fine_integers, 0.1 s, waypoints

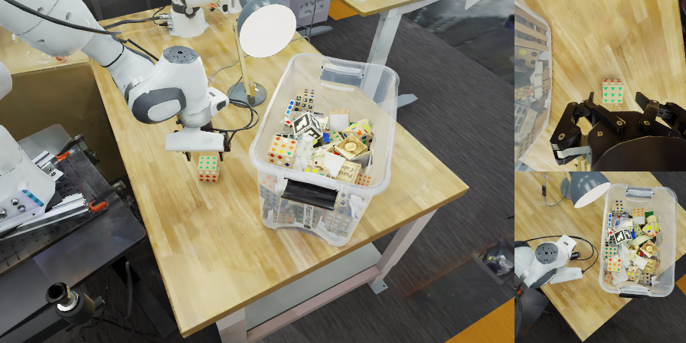R 418 -255 98, 5 1 -100, -71 70 -3, 88. Camera 93 -826 831, 42 46 -78, 74 -68 0
41837,-25546,9758,-11969,28474,-152,8818

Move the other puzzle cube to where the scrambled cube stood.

41770,-24838,9599,-10445,25950,1678,8811
